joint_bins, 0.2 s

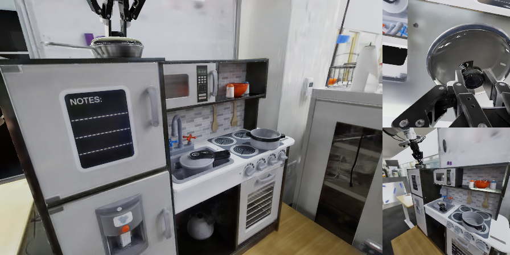R joints 17 7 3 -95 -5 122 12, 652 212 430, 34 6 -94, -16 99 0, 30. Camera 157 332 342, 80 -51 -30, -55 -84 -4

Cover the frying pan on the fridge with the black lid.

128 127 128 127 128 129 129 172
